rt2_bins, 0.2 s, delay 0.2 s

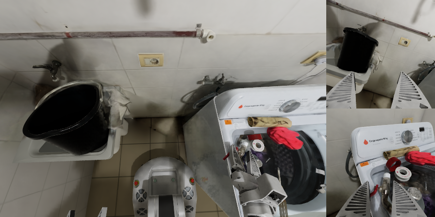R 527 -330 30, 76 -35 -54, -42 -91 -1, 62. L 353 271 91, 93 3 -36, 15 -94 29, 119. Camera 532 23 560, 36 -2 -93, -3 -100 1

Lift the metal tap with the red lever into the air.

0 128 128 128 127 127 128 179 128 128 128 128 128 128 2
